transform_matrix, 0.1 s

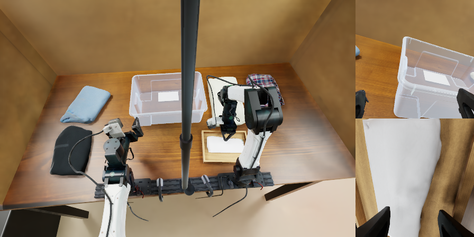R 218 -223 44, -40 3 -92, 92 -8 -40, 47. L 245 238 182, 99 -6 -8, -3 -95 32, 94. Camera -192 36 874, 54 -3 -84, -6 -100 -1
right matrix: 0.079 0.915 -0.395 0.218 0.997 -0.075 0.026 -0.223 -0.006 -0.396 -0.918 0.044; gripper: 0.047
left matrix: 0.101 -0.034 0.994 0.245 0.316 -0.947 -0.065 0.238 0.943 0.321 -0.085 0.182; gripper: 0.094

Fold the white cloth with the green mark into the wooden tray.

right matrix: 0.080 0.926 -0.369 0.220 0.997 -0.074 0.029 -0.222 -0.001 -0.370 -0.929 0.067; gripper: 0.087
left matrix: 0.100 -0.035 0.994 0.245 0.316 -0.947 -0.065 0.238 0.943 0.321 -0.084 0.182
